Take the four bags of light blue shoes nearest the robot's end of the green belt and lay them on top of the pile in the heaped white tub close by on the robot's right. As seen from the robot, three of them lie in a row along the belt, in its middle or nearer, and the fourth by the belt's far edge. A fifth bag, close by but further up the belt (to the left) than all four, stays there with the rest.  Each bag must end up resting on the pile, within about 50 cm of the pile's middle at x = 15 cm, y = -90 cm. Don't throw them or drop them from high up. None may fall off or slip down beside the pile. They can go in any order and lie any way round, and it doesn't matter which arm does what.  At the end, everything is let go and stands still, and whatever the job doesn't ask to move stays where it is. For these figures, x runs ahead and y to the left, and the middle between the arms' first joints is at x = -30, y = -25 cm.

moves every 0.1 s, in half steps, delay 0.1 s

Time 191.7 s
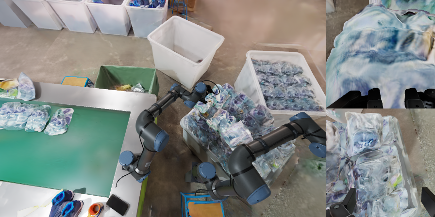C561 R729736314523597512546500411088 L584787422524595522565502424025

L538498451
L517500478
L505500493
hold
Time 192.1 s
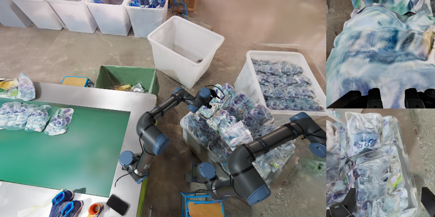C561 R729736314523597512546500411088 L591786414526594522565500424025

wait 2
L504512501
L507522505
L507524505
L507528505
L507530505
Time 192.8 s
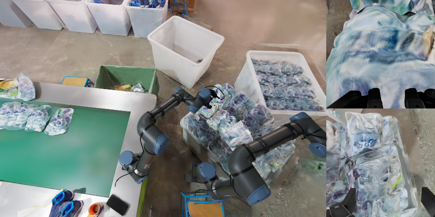C561 R729736314523597512546500411088 L592788414526594522565500424025

L507528505
L507524505
L507522505
L507522505
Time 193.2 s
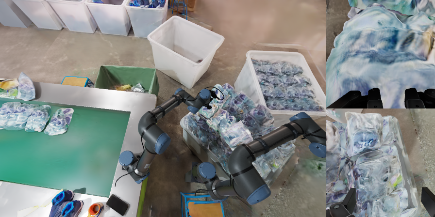C561 R729736314523597512546500411088 L593792415526594522565500424025

L504516503
L502512500500500500530
L500512500500500500530
L500510500500500500530
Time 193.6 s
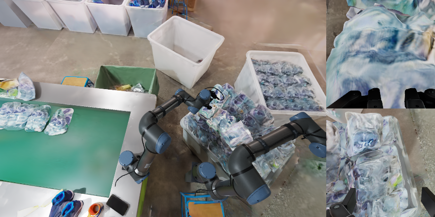C561 R729736314523597512546500411088 L593794416526594522565500424030

L500506500500500502520
L498494498498500502507
L495482495
L493472495
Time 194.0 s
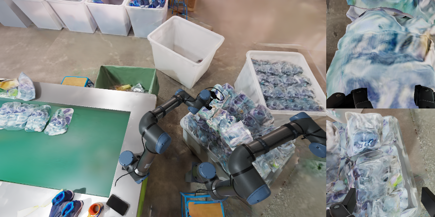C561 R729736314523597512546500411088 L593794415526594522565500424055

L494474497
L494474497
L494474497
L494468497
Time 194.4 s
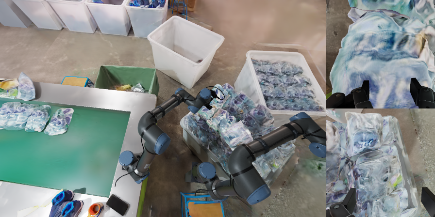C561 R729736314523597512546500411088 L592789414525594522565500424055

L494476499
L494476497
L494474497
L493466495
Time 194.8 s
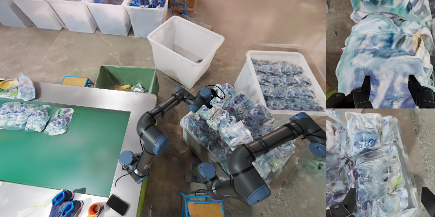C561 R729736314523597512546500411088 L591785414525594522565500424055

L494474497
L496486499
hold
hold
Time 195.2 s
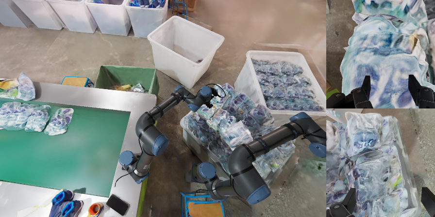C561 R729736314523597512546500411088 L590781413526594522565500424055

hold
L485484494
L450442470
L401394440
L365366411
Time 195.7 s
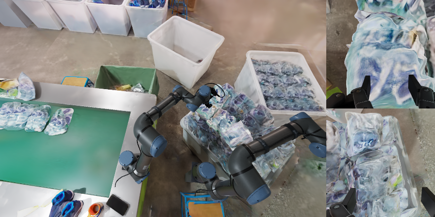C561 R729736314523597512546500411088 L585775410525594522565500424055

L353370398
L368396402
L406434430
L455472466
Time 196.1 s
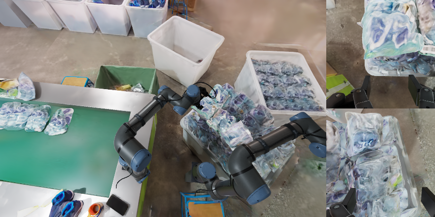C561 R729736314523597512546500411088 L561753393526594522565500424055

L489496491
hold
hold
hold
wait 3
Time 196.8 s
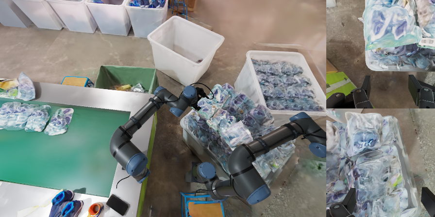C561 R729736314523597512546500411088 L557751390526594522565500424055

hold
hold
hold
hold
